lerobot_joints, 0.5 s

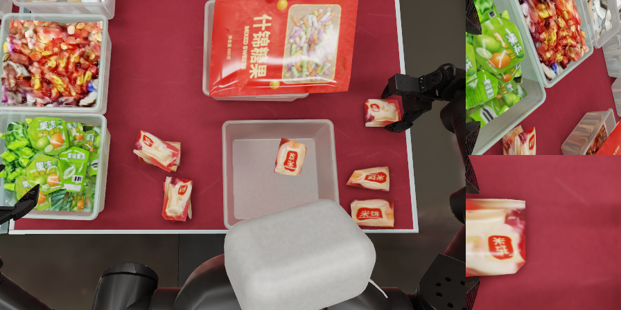R joints -51 -44 60 -41 3 -13 72, 475 -393 12, -5 31 -95, 100 0 -5, 91. L joints 22 23 68 -111 -5 29 -93, 262 567 234, 71 -36 -61, -47 -88 -3, 92. Camera 151 67 1124, 17 0 -99, 0 -100 0
{"right_j1.pos": -51.5, "right_j2.pos": -43.9, "right_j3.pos": 60.3, "right_j4.pos": -41.3, "right_j5.pos": 2.9, "right_j6.pos": -12.8, "right_j7.pos": 72.3, "right_grip.pos": 98, "left_j1.pos": 22.4, "left_j2.pos": 23.4, "left_j3.pos": 67.6, "left_j4.pos": -110.6, "left_j5.pos": -4.9, "left_j6.pos": 29.1, "left_j7.pos": -93.4, "left_grip.pos": 100}

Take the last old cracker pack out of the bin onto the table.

{"right_j1.pos": -51.5, "right_j2.pos": -48.5, "right_j3.pos": 59.3, "right_j4.pos": -51.1, "right_j5.pos": 1.8, "right_j6.pos": -8.1, "right_j7.pos": 75.1, "right_grip.pos": 99, "left_j1.pos": 22.4, "left_j2.pos": 23.4, "left_j3.pos": 67.6, "left_j4.pos": -110.6, "left_j5.pos": -4.9, "left_j6.pos": 29.1, "left_j7.pos": -93.4, "left_grip.pos": 100}
